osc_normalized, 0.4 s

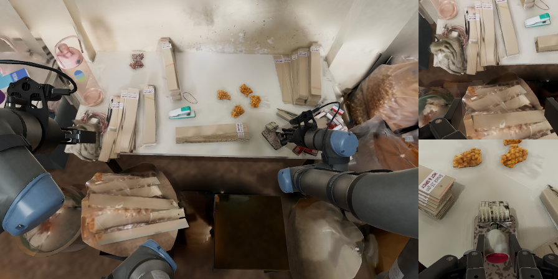R 613 -248 83, 56 37 -74, 55 -84 0, 28. L 371 371 431, 48 2 -88, 0 -100 -3, 88. Camera 74 39 958, 49 1 -87, 3 -100 1

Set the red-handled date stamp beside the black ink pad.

[0.083, 0.078, 0.068, -0.251, 0.378, -0.009, 1.00, 0.000, 0.000, 0.000, 0.000, 0.000, 0.000, -1.00]
